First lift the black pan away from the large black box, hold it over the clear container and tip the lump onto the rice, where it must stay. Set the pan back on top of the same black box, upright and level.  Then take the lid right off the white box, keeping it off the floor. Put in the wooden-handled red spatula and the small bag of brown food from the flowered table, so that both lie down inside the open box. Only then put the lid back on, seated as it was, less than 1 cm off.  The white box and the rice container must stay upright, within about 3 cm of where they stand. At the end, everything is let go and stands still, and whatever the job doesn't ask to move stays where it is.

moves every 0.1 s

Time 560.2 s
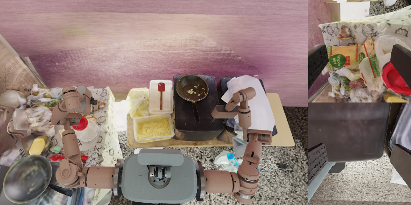C561 R615798380500600502600500499082e643764341 L407757388498596526504526404082e371734357

R492491511504497500500e494494507
R473465539513490499500e479477523
R449433565523482497500e461457538
R436408573528478494500e451441542
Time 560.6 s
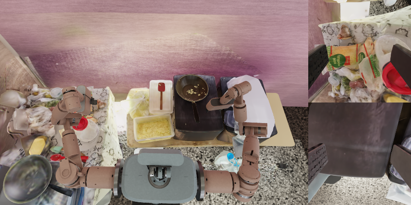C561 R601781399501597523598495517082e634755350 L407757388498596526504526404082e371734357

R438404561528479492500e453438534
R457428537520486493500e467455520
R483466514509495497500e486479508
R498491503
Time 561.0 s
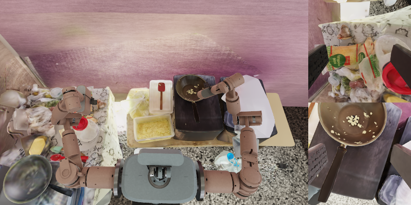C561 R586758413502589545593482531082e623740358 L407757388498596526504526404082e371734357

R502498500
R503498500
R503498501
R503498501
R502499500
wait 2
R496506502499498498500e495501500
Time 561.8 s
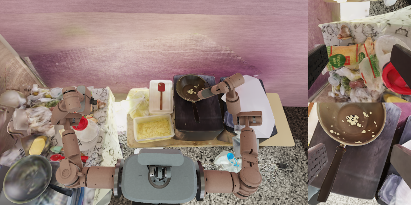C561 R587758413502589545593482531082e621741358 L407757388498596526504526404082e371734357

R483523507498494492500e483508501
R469543512497490486500e468515500
R458559514496485479500e457521497
R454565512497482474500e450523494
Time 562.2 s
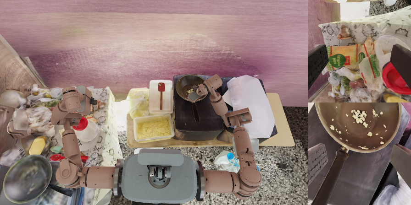C561 R575776419517589543580462547082e610746358 L407757388498596526504526404082e371734357

R455560510500480473500e449523491
R459549507502479474500e455520488
R466535505503482478500e463515489
R478520503502488486500e476509492
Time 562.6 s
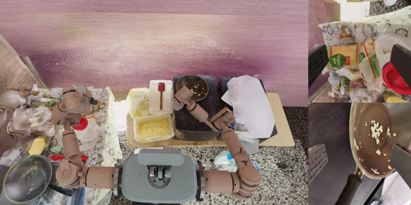C561 R561794422534579551548439563082e594753355 L407757388498596526504526404082e371734357

R490508500501495494500e490503497
R497502499
hold
hold
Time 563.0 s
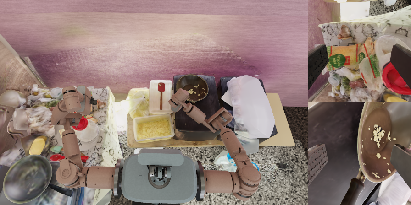C561 R559796422535578552544437565082e591754354 L407757388498596526504526404082e371734357

hold
R502504504500500500460
R503509507500500500460
R503512508499500500468
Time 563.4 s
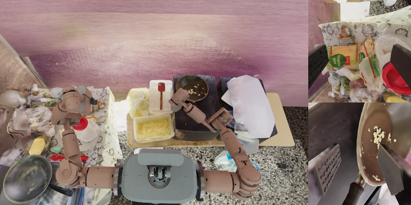C561 R560798424535578552544437565042e592754354 L407757388498596526504526404082e371734357

R504512508499501499480
R505511508500501499491
R504511507
R504512507499500499500
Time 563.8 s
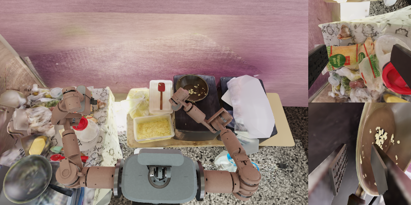C561 R562802427536578551544437564029e592756353 L407757388498596526504526404082e371734357

R503511507
R502505504500500500472
R500501501500499500472
R500500500500499500494
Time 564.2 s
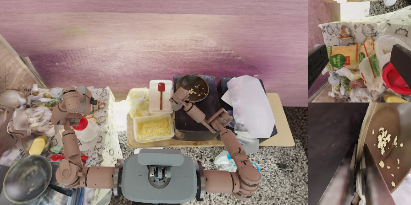C561 R562805429536578551543438565004e592756353 L407757388498596526504526404082e371734357

hold
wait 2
R500494500
R500488500
R500486500
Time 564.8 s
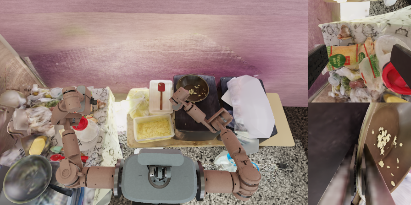C561 R563803428536579550543438566004e592755354 L407757388498596526504526404082e371734357

R500484501
R500484501
R500484501
R500484501
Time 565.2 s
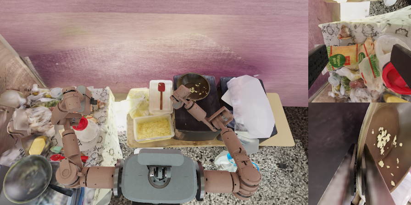C561 R563797428536578550543438566004e592752355 L407757388498596526504526404082e371734357

R499487501
R499493500
R500498500e501494502
Re501495502
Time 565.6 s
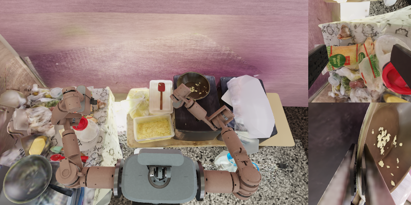C561 R562795428536579550544438566004e592750356 L407757388498596526504526404082e371734357

R500498501
hold
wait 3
R492499500501499502498e499499500
R470497498503495507498e498498500
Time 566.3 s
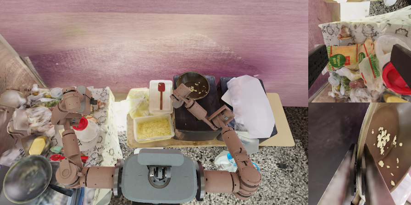C561 R560794428533579552544438565004e592749356 L407757388498596526504526404082e371734357

R441494493505489513498e497496501
R415491481506484518498e496494501
R397490462504481522498e495493501
R390491439500478525498e495492501
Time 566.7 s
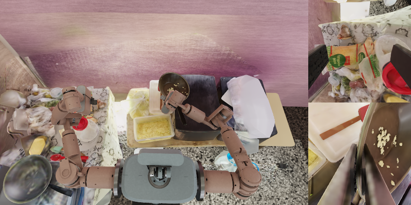C561 R523791418498579561547447571004e591747356 L407757388498596526504526404082e371734357

R393494415495476525498e497492501
R407499394490476523498e496491501
R427503382486478519498e496491501
R450507380483480514498e496492501
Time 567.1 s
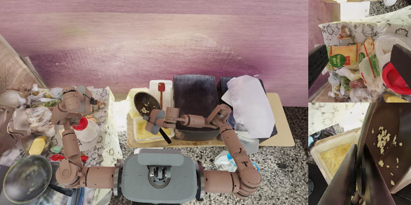C561 R487791375455580541535474590003e589744357 L407757388498596526504526404082e371734357

R471508392483483509498e496493501
R487507416486488505498e497494501
R496504449492493502498e498496500
R499502480497497500498e499498500
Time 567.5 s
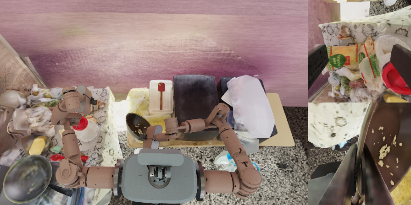C561 R480793346445581520523491597003e588742357 L407757388498596526504526404082e371734357

R500500496
hold
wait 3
R499499499499499501498e503504500
R499498495494498502498e507514498
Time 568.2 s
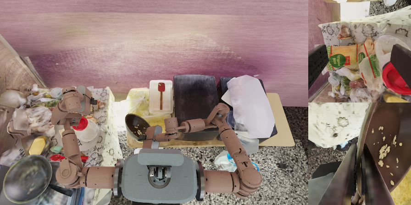C561 R480792345444581518521493597003e589744357 L407757388498596526504526404082e371734357

R499496491488498505498e513527495
R500492491482498507498e519540491
R502488494479497510498e523549486
R506485500477497514498e528555480
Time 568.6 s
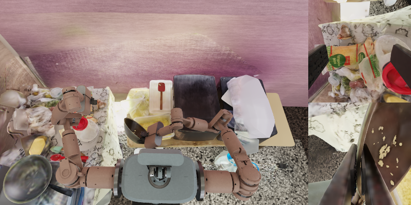C561 R480788342434575496515518597003e596759352 L407757388498596526504526404082e371734357

R512484509477499518498e532558473
R520484520479501520498e534558466
R528488529482503521498e534554461
R536494536485506521498e534548458
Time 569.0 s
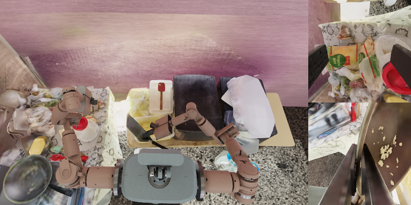C561 R489781350415549480505545589003e609780338 L407757388498596526504526404082e371734357

R543500538489509519498e532542457
R546504537492510516498e529534459
R543507531495509513498e524525465
R535507523497507510498e519517472
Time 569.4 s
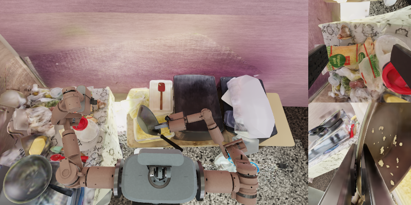C561 R507783364405527488505553585003e619793323 L407757388498596526504526404082e371734357

R522505513498505506498e512510483
R510503505499502502498e505504493
R503501501
R500499500
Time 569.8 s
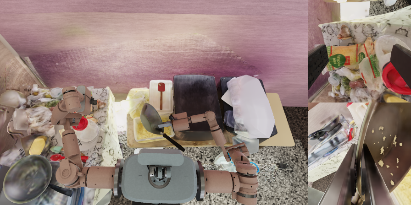C561 R511784366403524491506554584003e621795320 L407757388498596526504526404082e371734357

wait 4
R498501500501499499498e499498503
R491503500503497495498e494492513
R483505502506495490498e488484526
R477507504511493486498e483474537
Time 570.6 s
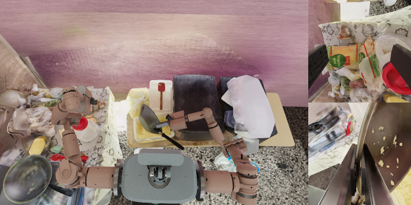C561 R506786366407535487506549587003e618790327 L407757388498596526504526404082e371734357

R475509508515492481498e479464544
R478512514518492477498e475454548
R484511523522494473498e473444548
R492509534525496471498e472436545
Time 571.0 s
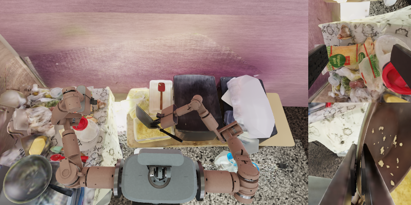C561 R499792374427568492511522597003e609771345 L407757388498596526504526404082e371734357

R502502545528498470498e472431539
R512494555529501471498e473429531
R517482560530503473498e475431523
R521473560529505476498e478436515
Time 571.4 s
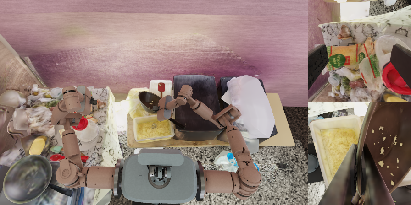C561 R505790395461589525513479597003e600745358 L407757388498596526504526404082e371734357

R521467553526505480498e481445509
R517468542520504486498e486458504
R510478526512503492498e491475502
R505490511505502497498e496490500
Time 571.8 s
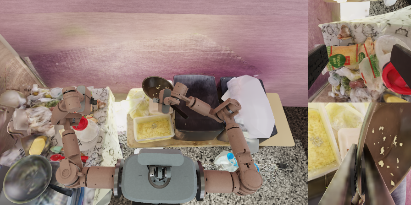C561 R511780409479586546511455589003e595730360 L407757388498596526504526404082e371734357

R502497503
R501500501
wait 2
R528518517500510494498e501501500
R596551548503532481498e506503500
